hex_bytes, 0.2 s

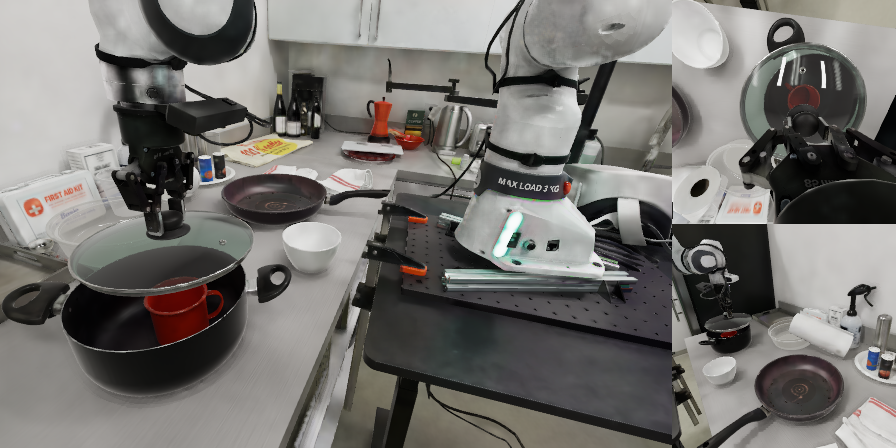R -235 234 433, -1 100 -4, -19 -4 -98, 46. Camera 432, 3 46 89, 100 -7 0

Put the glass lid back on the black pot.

8148EB8C57F87F8803EF3
